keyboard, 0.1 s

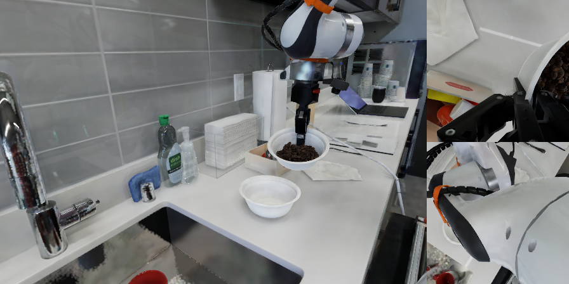R 241 240 665, -3 100 -8, -43 -8 -90, 7. Camera 385, -1 32 95, 100 5 0

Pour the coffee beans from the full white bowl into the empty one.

> a4 r1 w4 i1
